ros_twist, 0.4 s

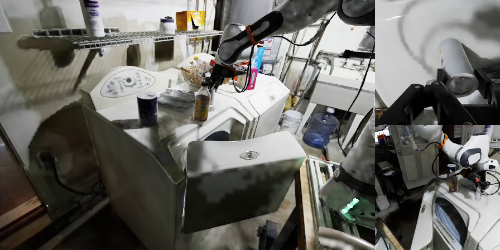R 625 -287 74, 23 -11 -97, 43 90 0, 41. Camera 349 637 435, 34 -78 -53, -90 -43 5

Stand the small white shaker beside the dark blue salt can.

twist: {linear: {x: 0.002, y: 0.017, z: 0.113}, angular: {x: 0.00, y: 0.00, z: 0.00}}
gripper: {position: 0.001}
